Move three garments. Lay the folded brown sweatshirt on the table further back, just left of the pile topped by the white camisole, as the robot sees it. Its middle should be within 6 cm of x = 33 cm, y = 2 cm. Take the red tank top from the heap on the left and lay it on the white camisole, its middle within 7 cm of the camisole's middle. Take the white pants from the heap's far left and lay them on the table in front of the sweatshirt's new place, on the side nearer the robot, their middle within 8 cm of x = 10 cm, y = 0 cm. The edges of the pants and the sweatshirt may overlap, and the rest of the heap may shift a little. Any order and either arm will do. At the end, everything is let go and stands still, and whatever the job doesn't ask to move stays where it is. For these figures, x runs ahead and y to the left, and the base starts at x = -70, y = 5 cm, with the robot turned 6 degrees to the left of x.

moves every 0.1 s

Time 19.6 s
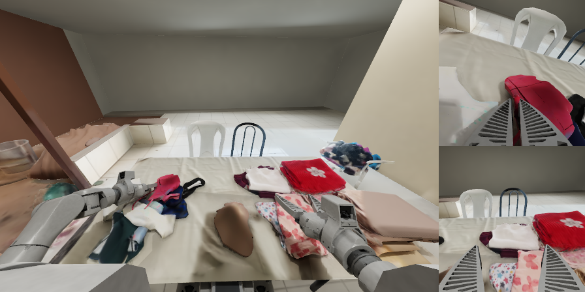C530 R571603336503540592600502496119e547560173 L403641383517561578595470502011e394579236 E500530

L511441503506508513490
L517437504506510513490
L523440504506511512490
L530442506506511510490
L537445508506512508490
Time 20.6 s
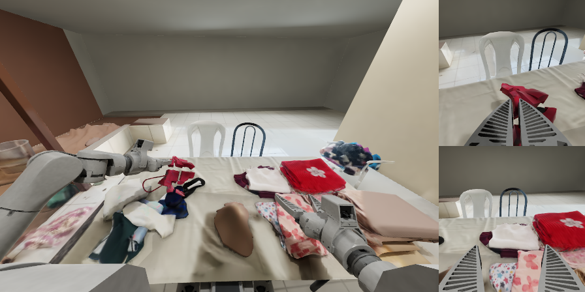C530 R571603336503540592600502496119e547560173 L431602387525556579596499471011e385567246 E500530

L531486505503504499490
L538491504502504499490e498495514
L542491504502504499490e498494517
L539490505502503499490
L540490505502503499490
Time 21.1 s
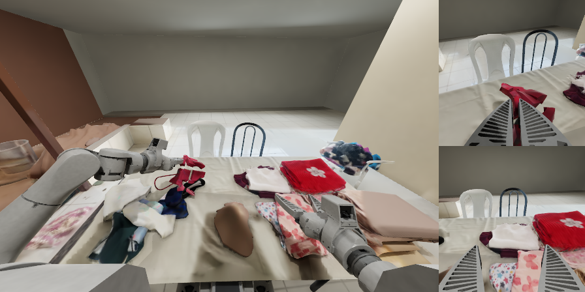C530 R571603336503540592600502496119e547560173 L447601388528555578594499467011e385567253 E500530

L541490505502503498490
L541490505502504498490e502498520
L541491505502504498490e501495521
L538489506503503499490
L540489505502503498490
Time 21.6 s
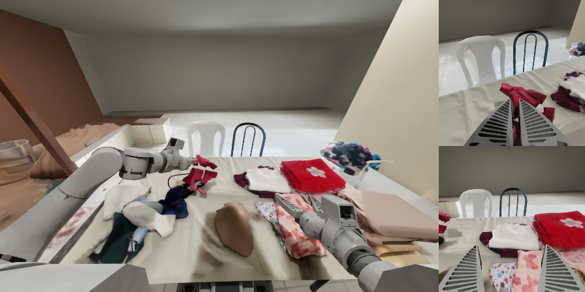C530 R571603336503540592600502496119e547560173 L465602390532555578593500462011e388568264 E500530

L542489504502503497490
L541490505502503498490
L541491504502503498490e510502525
L540491505502503498490e511500526
L538490506501502498490
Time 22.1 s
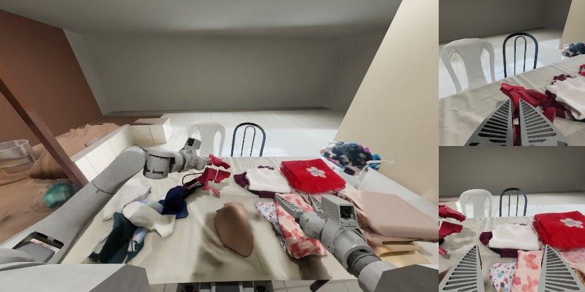C530 R571603336503540592600502496119e547560173 L484602391535554577591500458011e395572275 E500530

L539490506501502498490
L542491504501503498490
L541492504502503498490
L539492505502503498490e518503521
L539492504501503498490e518501521
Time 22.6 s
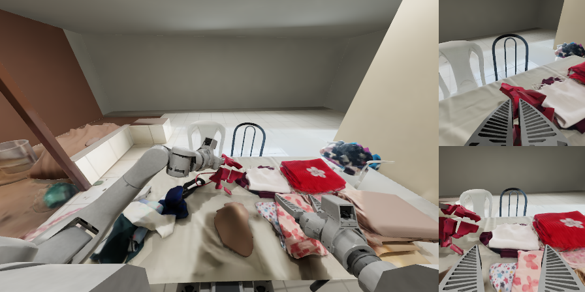C530 R571603336503540592600502496119e547560173 L502602392539553575589500454011e405575286 E500530

L538490506501502498490
L540491506501503498490
L540492505501503498490
L539492504501503498490
L540493504501503498490
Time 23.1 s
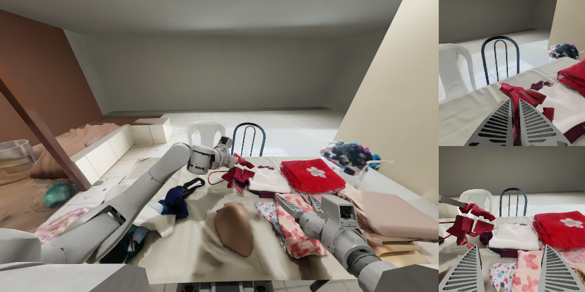C530 R571603336503540592600502496119e547560173 L520602393542553574587500450011e416577295 E500530

L540493504501502498490
L540492504501502497490
L541492504501503497490
L541493504501503498490
L541492503501503498490e530502510
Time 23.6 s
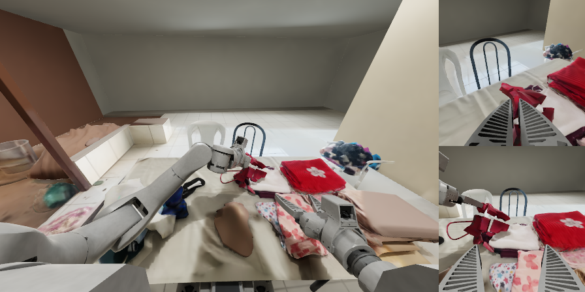C530 R571603336503540592600502496119e547560173 L538602395545552573585500447011e429576302 E500530

L541492503501503497490e531502508
L543495500500503497490
L542496501500503498490
L541495504500503497490
L540499507499503496490
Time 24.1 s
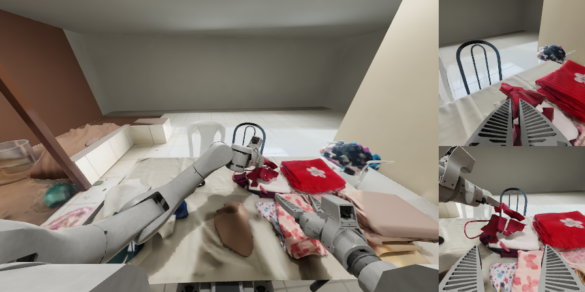C530 R571603336503540592600502496119e547560173 L554603396548552571583500444011e441576306 E500530

L538502508499503496490
L534508510498502496490e521495505
L530513512497502495490e519496503
L524520513496502493490
L517523515496502493490
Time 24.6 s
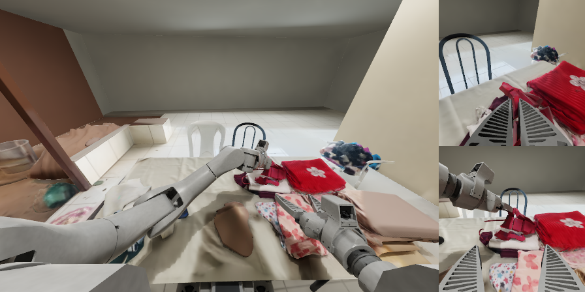C530 R571603336503540592600502496119e547560173 L569612401554552566580492441011e450573309 E500530

L507525517495501494490
L502524516495501494490
L501513511497500495490
L499510509498500496490
L500511509498500496490
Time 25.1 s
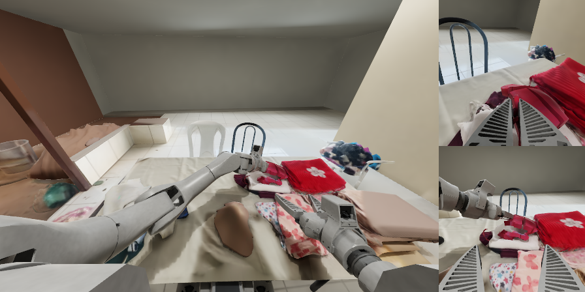C530 R571603336503540592600502496119e547560173 L569625407558553562579482441011e450572310 E500530

L498512510498500496490
L499507507498500496490
L500504506499500497532
L500503506499500497532
L501501505499500497526
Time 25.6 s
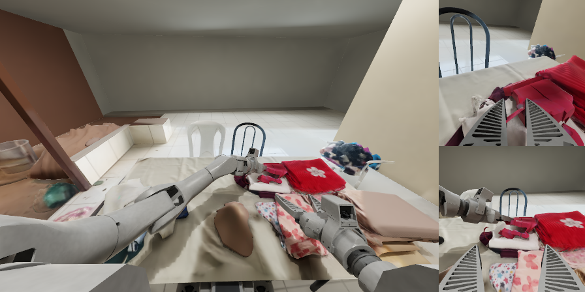C530 R571603336503540592600502496119e547560173 L567631410560553560578477442039e450571310 E500530

L502500504499501498505
L502499504
L502498504500500497500e502502499
L502499503e502503498
L503501501
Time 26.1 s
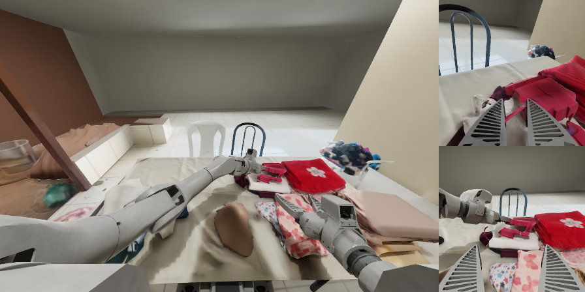C530 R571603336503540592600502496119e547560173 L566633412561553559578476442041e450571310 E500530

L503499501
L504497500
L504495500
L504495500
L504495500
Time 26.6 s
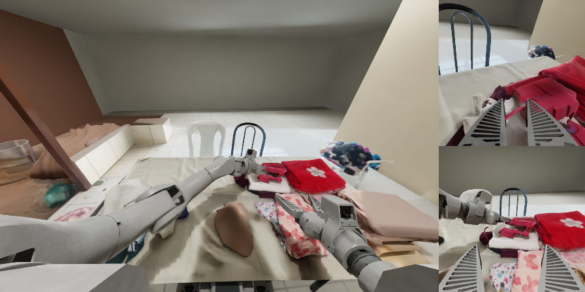C530 R571603336503540592600502496119e547560173 L566634412561553559578475442041e451571310 E500530

L503496500
L502498500
L501498500
hold
hold
L494486499502499503500
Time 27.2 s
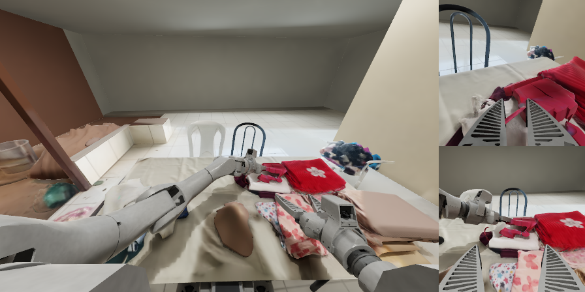C530 R571603336503540592600502496119e548560173 L567632412561552560578476442041e450571310 E500530

L488473498504498507500
L482469496505498508508
L479471494505498508508
Re509500498 L476473494505497509505
Re510500498 L484483496504498506500
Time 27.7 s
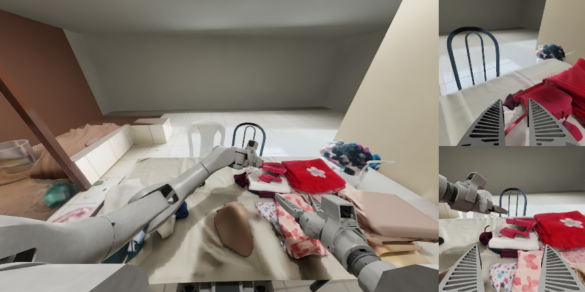C530 R571603336503540592600502496119e548560173 L558617410551554567582491444047e445572309 E500530

L480487495503497504506
L469489494503495505506
L470490492502496505500
L469496491501496504500
L465499492501495503500e488517483
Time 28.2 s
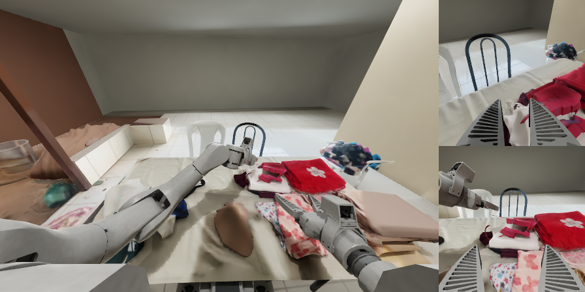C530 R571603336503540592600502496119e549560173 L547611408543554572586499449052e440575307 E500530

L463504491501495502506e487519480
L463508490500495502506
L461509491500494502506
L462508490500494502500
Re506500499 L463508489500494502505
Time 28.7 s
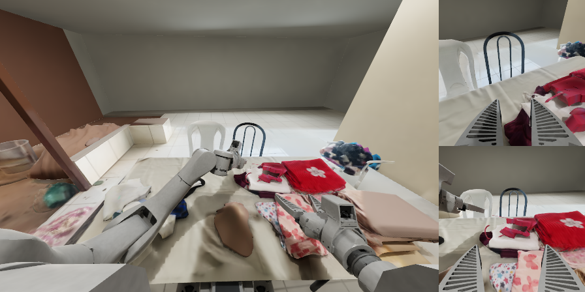C530 R571603336503540592600502496119e550560173 L527612404534553577591502459059e432583296 E500530

Re507500499 L463507490500494502500
L463508490499495501506
L463508490499495501500
L462508490500494502505e490513476
L463507490500494502500e492513475
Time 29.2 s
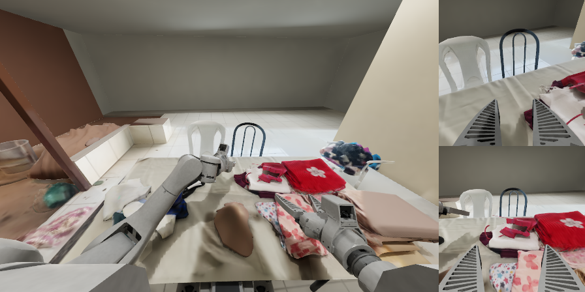C530 R571603336503540592600502496119e551560172 L511614401526554580594503467065e426588288 E500530

L464508489500494502505
L463507490500494502500
L461507491500494502505
L462506491500494502500
L463507490500494501505
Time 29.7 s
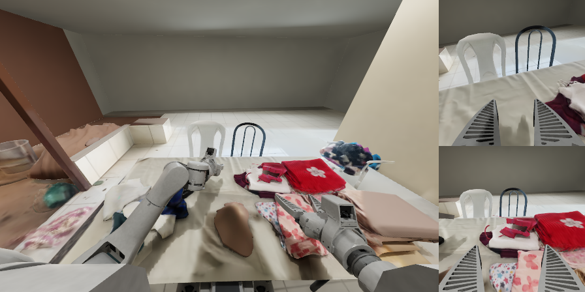C530 R571603336503540592600502496119e552560172 L491616397516553583597505478071e420591277 E500530

L463507490500494501500e493508474
Re506499499 L463506490500494501505e495508474
Re507499499 L466507488499495501500
L465507489500495502506
L464507490500494502500
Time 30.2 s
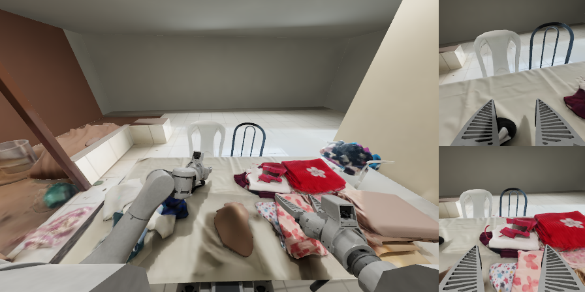C530 R571603336503540592600502496119e553560172 L474618392507553584599507488077e415593266 E500530

L462506491500494502505
L462505491500494501500
L463505490500494501505e496503476
L465505490500494501500e499504476
L465507489500494501505
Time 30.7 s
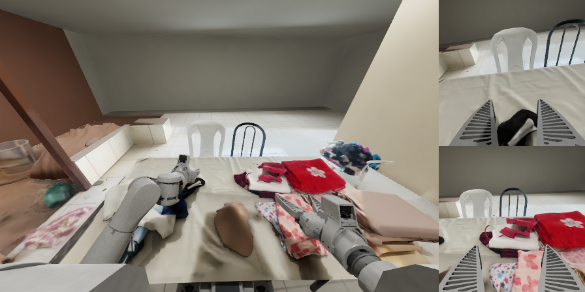C530 R571603336503540592600502496119e553560172 L455619389497552585600508499083e412593255 E500530

L464506490500494502500
L463505491500494502505
L463504491500494502500
Re507499499 L463504491500494501505
Re507499499 L463504491500495501500e497499479
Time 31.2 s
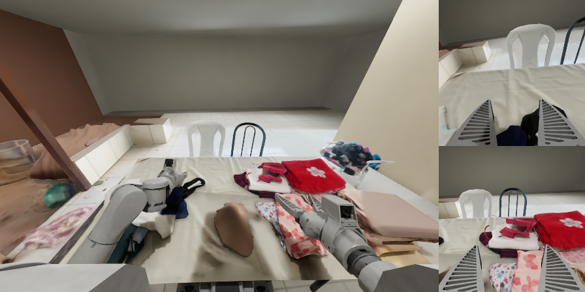C530 R571603336503540592600502496119e555560172 L437621385487552584599510509089e408592246 E500530

R492506499498497501500 L464504491501495501505e499499479
R487511497496494502500 L465506489500494501500
R480517495493491503500 L464506490500494501505
R476519495492490504500 L463504491500494502500
R474518496492489504493 L463504490500494502506
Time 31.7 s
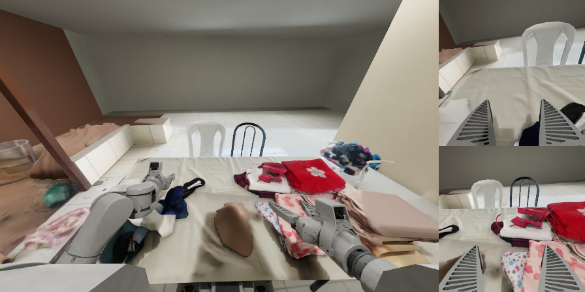C530 R563611334490549587599507508117e559564174 L420622381478551583598512518095e406591238 E500530

R474518497492489503493 L463505491500494502500
R474518497492489503494 L463505491500494501505
R475516497493489503500e526524519 L464505491500495501500
R484510499496493502500e521515513 L477504494500497501500
R487510498496494501500 L480503494500497501500e502500493
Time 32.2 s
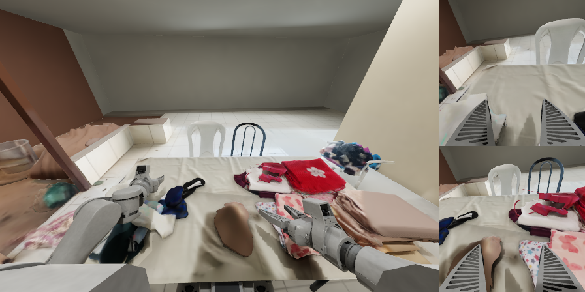C530 R552619332474557578596514522109e569574181 L405624378471550582596513526099e404588232 E500530

R487511497495494502500 L479502495500496501500e502501494
R487510498495494502500 L480503495500496501500
R490508499497495501500 L483502496
R492506499498496501500e513506508 L485501496500498501506
R494506498498497501500 L487502497500498501506
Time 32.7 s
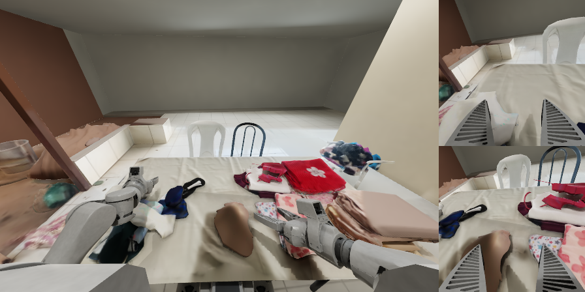C530 R547623331466560572594519529109e573579186 L398625376467550580594513530102e404588230 E500530

R496505499 L489501497
R496504499498498500500 L491500498
R496504499 L492500498500499501500
R497503499 L492501498
R496503499499498500500 L491500498500498501500
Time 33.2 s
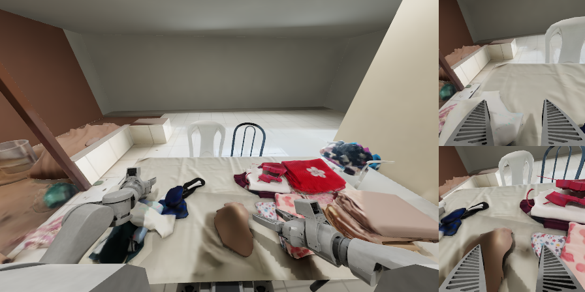C530 R545624331464561570593520531109e575580188 L395625375466550580594513531104e404587228 E500530

R496503499e511502505 L492500498
R498502499e510501504 L494500499
L495500499
L496499500
L496499500
L496499499
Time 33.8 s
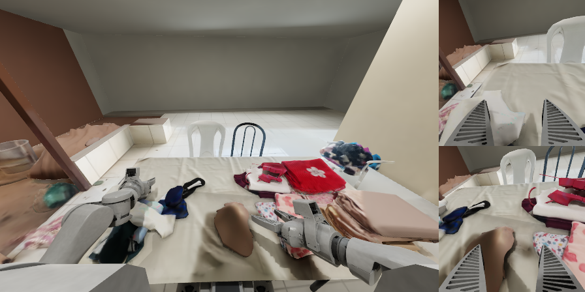C530 R544625330463562569593520532109e577580188 L394625375466550580594513532104e404587228 E500530

L497499500
hold
hold
hold
hold
R495510507497499502480 L494508507497497501485
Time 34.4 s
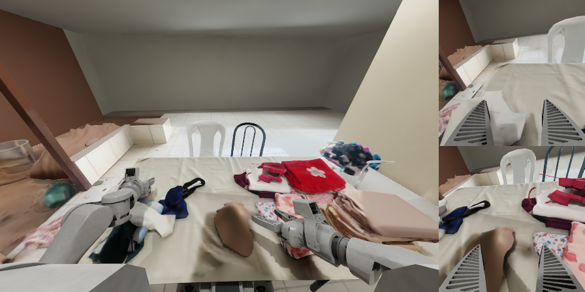C530 R544626331462562569592520532103e577581190 L393626375464550579593515533100e404588230 E500530

R489519513494499503480 L488517513495494501485
R486524518493498503474 L485520519494493501473
R485523521493498504484 L483521522493493502483
R486524521493498504477 L483521522493493502477
R486522520494499503487e507518538 L485520520495493502487
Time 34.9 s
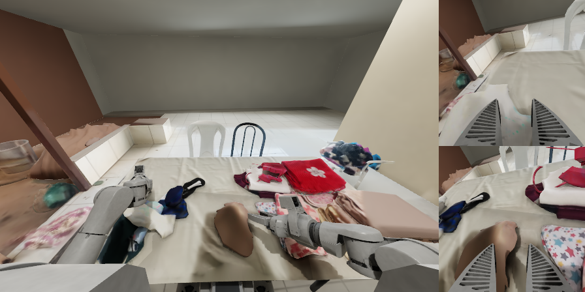C530 R538638338456568559590531531058e577594207 L385637383454557568588522542058e408592247 E500530

R491513513497499502494e512508522 L491511513497496501493e512507523
R496513509498499500496 L494510510498498500496e511505515
R494514508 L496514509498498499495
R495510506e509500507 L498512506
R498509506500500500500e512498504 L498509505
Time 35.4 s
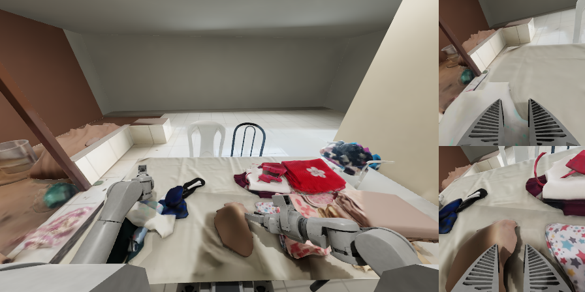C530 R535645342455569557589533530049e581596214 L382643388450559564586524545049e412594254 E500530

R497510504 L498510504
R496511503 L498510504
R497506503 L498506503
R499502502e507499503 L499503502e505502502
Re507499503 Le505503502
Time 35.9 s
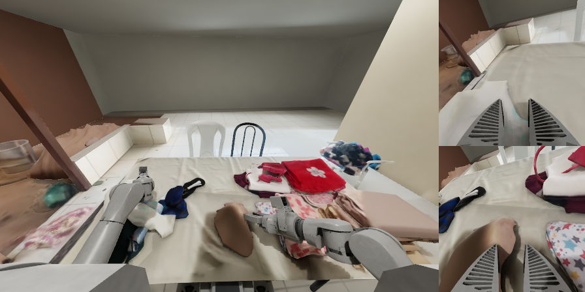C530 R534648343455569557589533530049e583595214 L381646389450558564586524545049e412594255 E500530

R498503500500499500483 L502504500499500500483
R497505499499499501483 L502506500499500500483
R498506499499499501493 L501508499499500500488
R499505500 L502508499
R498503500 L502507499
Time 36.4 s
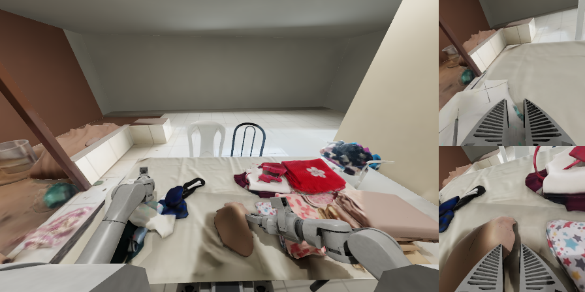C530 R534650344454569556589534531031e585595214 L381647389450558564586524545030e413594255 E500530

R498503499500500499485e507497499 L503507499500500499485
R499504499500500499485e507497499 L503508498499500499485
R501503499500500499476 L503507498499501499476
R501503499500500499485 L503506497499501500484
R500502498500500499490 L502506496498500500494
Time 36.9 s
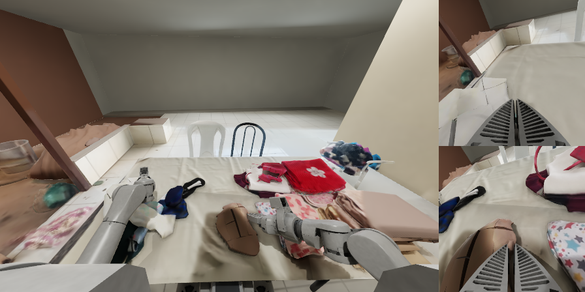C530 R534650344454568557589534531009e587594214 L381647390450557565586524546003e413594255 E500530

R500502498500500499492 L502506496
R500502499499499500492 L502506497
R500502499499499500492 L502506497
R500502498 L502506497
R500502498 L502505497
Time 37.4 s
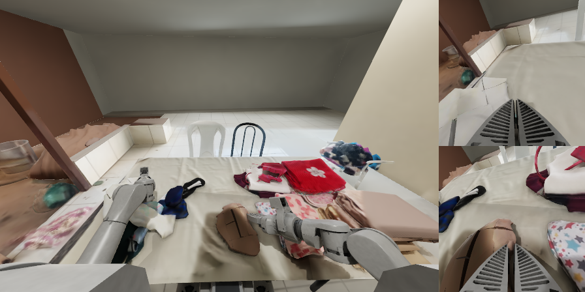C530 R534650344454569557589534531009e587594214 L381647390449558564586524546003e413594255 E500530

R500502498 L502505497
R500502498 L502505497
R500501499 L502505497
R500501499 L502505497
R501502498 L502505497
R501502498 L502505497
L502505497
L502505497
L502505498
L502502498499501499514
L502499497499501499506
L502494497499500499510
L501488499
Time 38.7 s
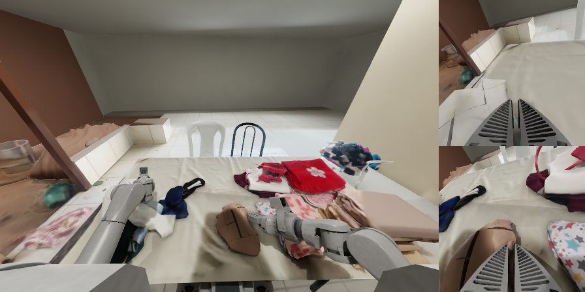C530 R534650344454569556589534531008e587594215 L381646389450559563586524545011e413594256 E500530

L501486500498497501522
L500487500497494502519
L501491501496493502528
L501496501496493503519
L501500502497496502511e520505515
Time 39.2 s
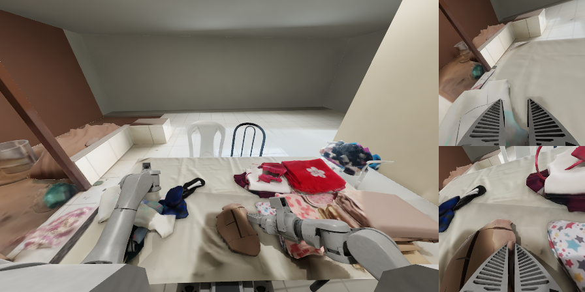C530 R534650344454569556589534531008e587594215 L380643388442560555580530551046e418596263 E500530

L502504502e516505507
L503506501
L501506500500499500500
L499504500
L500504501
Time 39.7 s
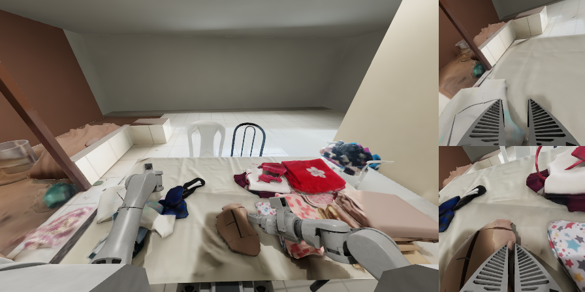C530 R534650344454569556589534531008e587594215 L381645388441561553579531552047e423597265 E500530

L499503501
Le507503500
Le508503500
L503501500
hold
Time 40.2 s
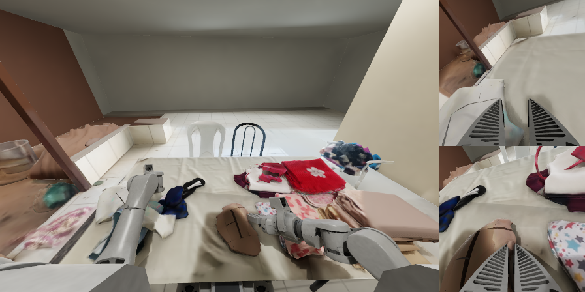C530 R534650344454569556589534531008e587594215 L381647388441560553579532552047e425598265 E500530

L500498500
hold
hold
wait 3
L499491500
L499483500
